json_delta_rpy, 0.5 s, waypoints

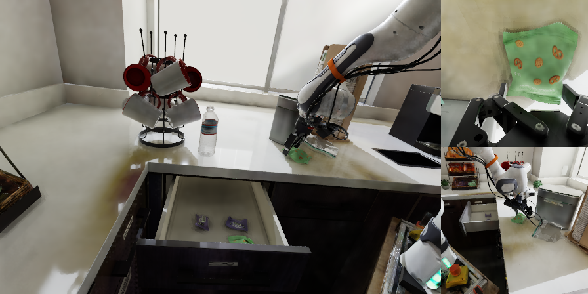R 510 -157 10, 23 1 -97, -2 100 0, 89. Camera 172 682 369, 60 -69 -41, -71 -69 12

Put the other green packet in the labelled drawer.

{"arm": {"position": {"x": -4.7, "y": 0.7, "z": -2.4}, "rotation": {"roll": -0.2, "pitch": 0.1, "yaw": 0.1}, "grip": 0.99}}
